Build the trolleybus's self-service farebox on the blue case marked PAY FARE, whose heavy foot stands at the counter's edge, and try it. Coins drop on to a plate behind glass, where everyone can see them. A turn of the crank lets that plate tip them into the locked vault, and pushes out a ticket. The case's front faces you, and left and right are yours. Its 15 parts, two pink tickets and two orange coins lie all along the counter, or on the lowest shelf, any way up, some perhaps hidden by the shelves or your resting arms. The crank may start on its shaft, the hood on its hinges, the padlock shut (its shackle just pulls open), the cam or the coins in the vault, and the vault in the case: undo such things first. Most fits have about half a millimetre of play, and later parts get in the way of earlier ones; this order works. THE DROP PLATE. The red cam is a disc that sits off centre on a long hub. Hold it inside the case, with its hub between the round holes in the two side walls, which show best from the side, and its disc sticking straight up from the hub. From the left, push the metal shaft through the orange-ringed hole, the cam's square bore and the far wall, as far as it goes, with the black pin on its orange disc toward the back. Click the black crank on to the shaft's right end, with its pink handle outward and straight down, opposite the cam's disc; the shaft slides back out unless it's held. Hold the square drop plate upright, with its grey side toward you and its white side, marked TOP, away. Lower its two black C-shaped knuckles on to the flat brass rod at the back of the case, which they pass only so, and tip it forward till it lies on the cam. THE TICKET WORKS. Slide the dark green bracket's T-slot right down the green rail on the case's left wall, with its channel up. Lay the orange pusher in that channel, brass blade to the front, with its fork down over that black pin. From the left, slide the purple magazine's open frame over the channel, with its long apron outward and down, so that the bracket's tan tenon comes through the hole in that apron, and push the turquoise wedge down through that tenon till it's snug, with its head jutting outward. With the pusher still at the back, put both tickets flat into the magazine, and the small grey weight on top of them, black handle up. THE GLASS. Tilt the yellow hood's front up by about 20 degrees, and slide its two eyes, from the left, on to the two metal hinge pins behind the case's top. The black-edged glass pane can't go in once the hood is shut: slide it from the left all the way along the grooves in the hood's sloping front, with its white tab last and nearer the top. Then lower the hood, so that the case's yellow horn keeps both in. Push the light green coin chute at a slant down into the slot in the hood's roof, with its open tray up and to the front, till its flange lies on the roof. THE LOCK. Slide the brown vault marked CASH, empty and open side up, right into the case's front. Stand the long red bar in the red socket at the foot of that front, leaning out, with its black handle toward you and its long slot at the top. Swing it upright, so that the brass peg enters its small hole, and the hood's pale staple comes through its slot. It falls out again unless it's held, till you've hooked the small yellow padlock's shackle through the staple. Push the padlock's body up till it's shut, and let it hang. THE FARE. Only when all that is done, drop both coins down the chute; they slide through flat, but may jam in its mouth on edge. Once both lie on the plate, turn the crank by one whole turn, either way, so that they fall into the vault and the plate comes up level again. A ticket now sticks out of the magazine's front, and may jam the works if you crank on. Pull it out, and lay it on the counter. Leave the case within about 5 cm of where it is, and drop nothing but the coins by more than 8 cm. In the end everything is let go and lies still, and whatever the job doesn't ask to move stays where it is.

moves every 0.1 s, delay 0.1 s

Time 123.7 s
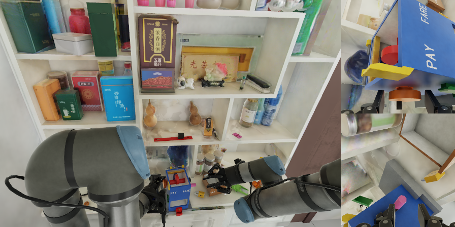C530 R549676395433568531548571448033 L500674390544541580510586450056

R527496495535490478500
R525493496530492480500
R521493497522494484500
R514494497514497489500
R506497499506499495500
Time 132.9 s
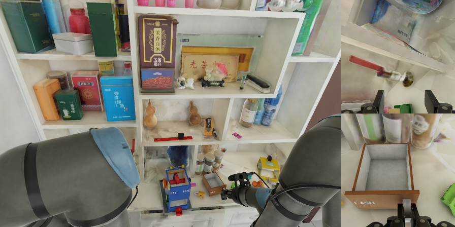C530 R576698401480572567596500529011 L454670412513556582536574444056

L477517524485494495500
L477516523484493495500
L477514520483493495500
L478512517483493495500
L480509514484493496500
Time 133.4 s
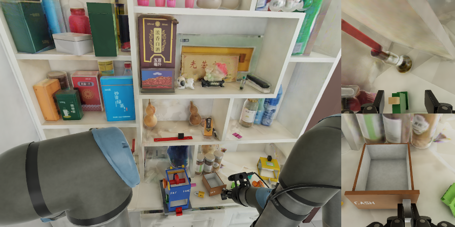C530 R576698401480572567596500529011 L443677422511573568548556432056

L483506511485494497500
L486504507487494498500
L489502505489496498500
L492501503491497498500
L495501502494498499500
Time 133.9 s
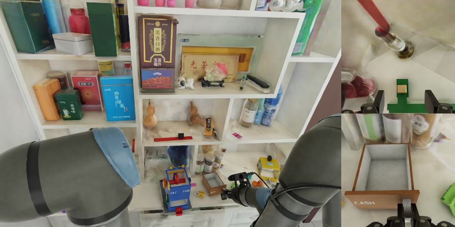C530 R576698401480572567596500529011 L436679426509585552556539427056

L498501500497499499500
hold
hold
hold
hold
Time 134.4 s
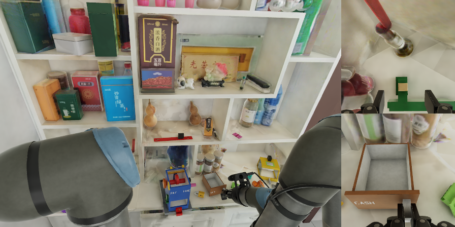C530 R576698401480572567596500529011 L436679426510587549558535426056

L500504502500500500476
L500507504500500500476
L500509505500499500478
L501508504500499500493
L501507504
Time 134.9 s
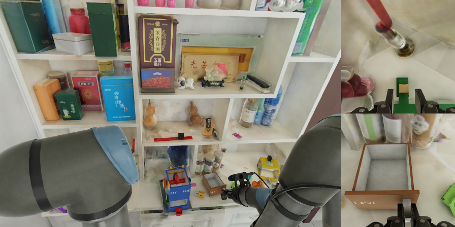C530 R576698401480572567596500529011 L435681427509587549558535426031

L501506503
L501505503
L501505502
L501504502
L501504502
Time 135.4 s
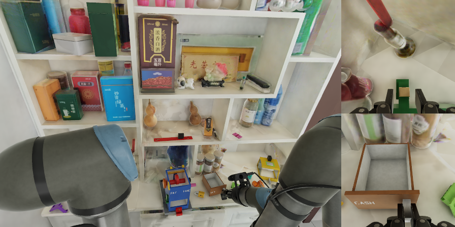C530 R576698401480572567596500529011 L436683428509587549558535427032

L501504502
L501504502
L501503502
L501503502
L501503502
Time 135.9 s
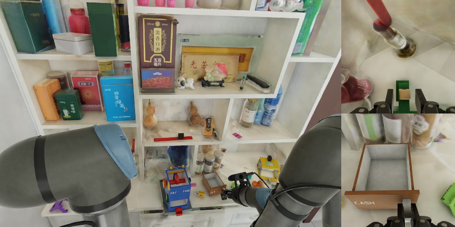C530 R576698401480572567596500529011 L436685429509587549558535427032

L501503501
L501503501
L501503501
L501503501
L501503502
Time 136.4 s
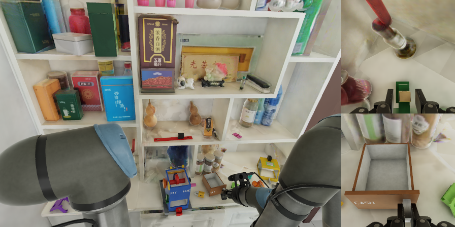C530 R576698401480572567596500529011 L436686430509587549558535427032

L501503502
L501503502
L500502501
L500502501
hold
